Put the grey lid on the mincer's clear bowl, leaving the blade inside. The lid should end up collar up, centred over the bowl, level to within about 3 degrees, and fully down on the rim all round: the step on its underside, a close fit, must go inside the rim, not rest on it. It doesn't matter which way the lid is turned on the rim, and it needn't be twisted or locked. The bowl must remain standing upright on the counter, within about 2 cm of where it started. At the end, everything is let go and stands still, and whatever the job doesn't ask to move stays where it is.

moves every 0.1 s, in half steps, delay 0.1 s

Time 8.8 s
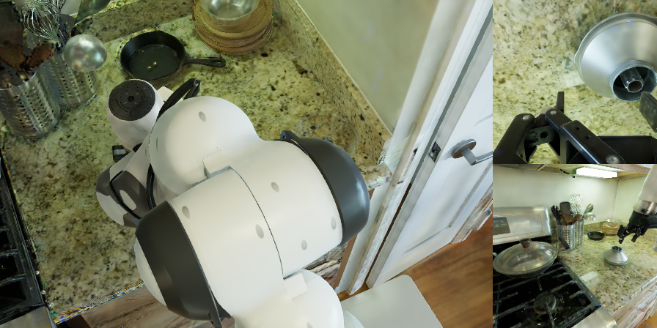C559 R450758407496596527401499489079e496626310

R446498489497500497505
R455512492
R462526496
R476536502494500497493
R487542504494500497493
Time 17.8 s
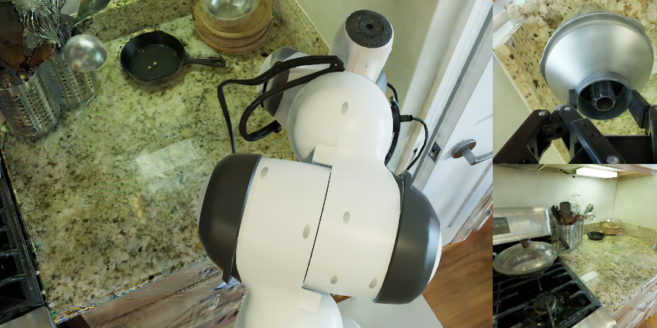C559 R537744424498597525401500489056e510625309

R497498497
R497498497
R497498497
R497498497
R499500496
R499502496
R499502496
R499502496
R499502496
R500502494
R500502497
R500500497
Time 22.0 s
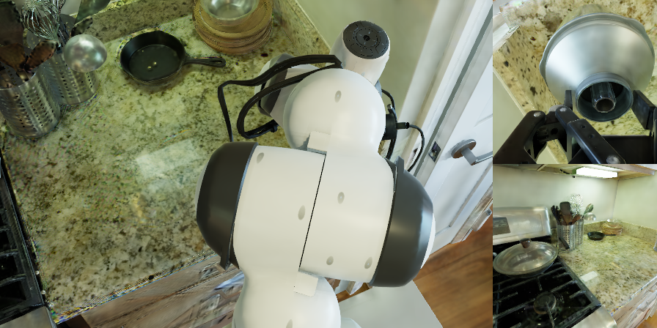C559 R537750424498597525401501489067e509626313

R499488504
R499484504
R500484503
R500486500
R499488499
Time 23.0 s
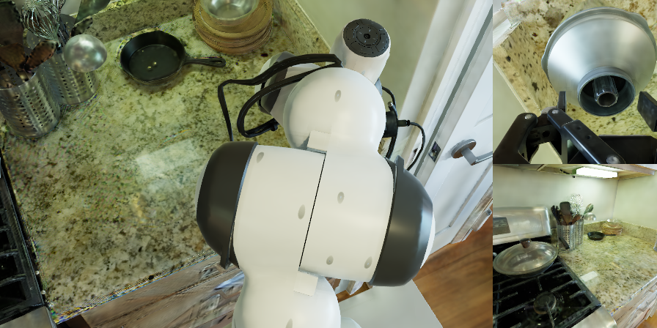C559 R537749425498596527401501489074e509626312

R500422472499500501510
R503392463500502500510
R507388462500502500510
R508396463
R508432472
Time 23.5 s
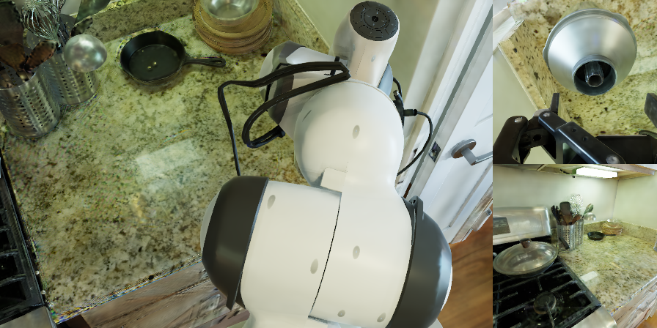C559 R536735422496596527401500487086e511625301

R508466483
R507492490496504496500
R507506496494504494500
R507508496494504494500
R508508497494504494500
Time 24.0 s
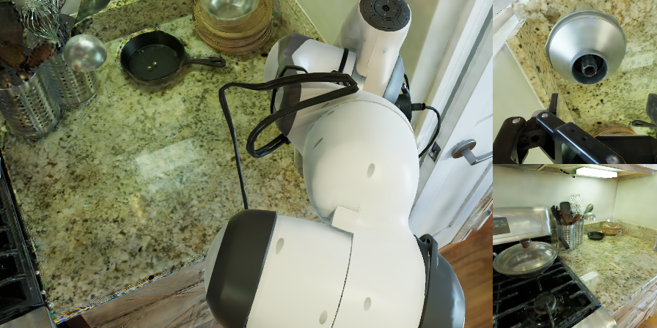C559 R536727419495596528401499487087e512625293

R510508499496504496500
R508506500
R506504503
R503502503
R501498504
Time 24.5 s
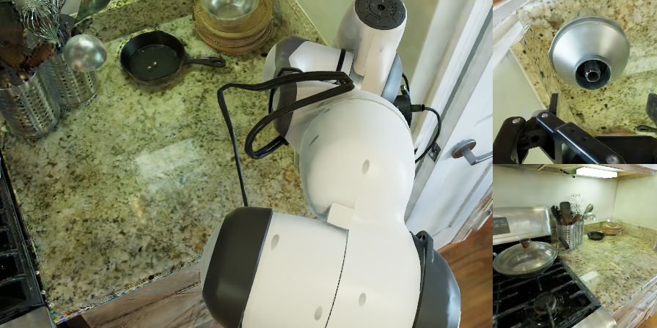C559 R537729418498597526401500489087e511625294

R501496504
R501496504
R501498504
hold
hold
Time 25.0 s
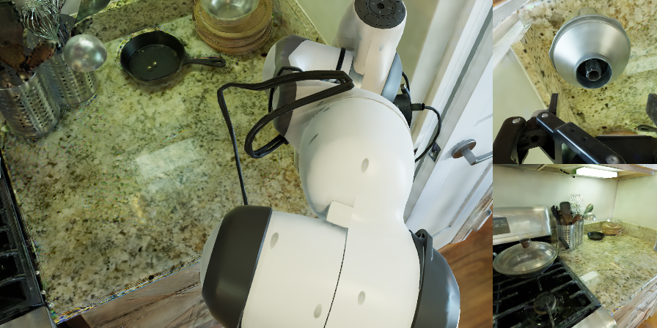C559 R537728419498597526401501489087e511625294

hold
hold
hold
hold
hold
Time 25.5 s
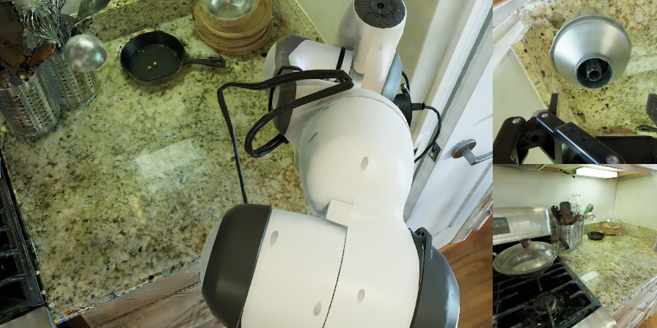C559 R537729419498597526401501489087e511625294

hold
hold
hold
hold
hold
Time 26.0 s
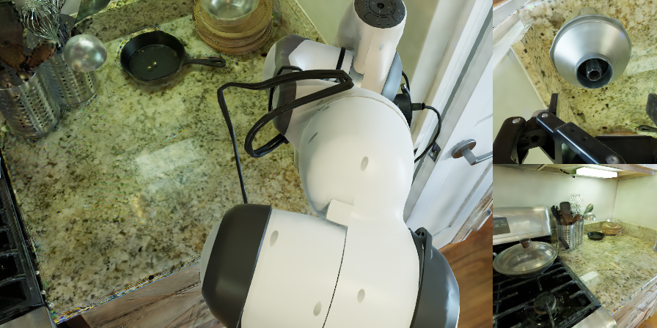C559 R537729419498597526401501489087e511625294

done
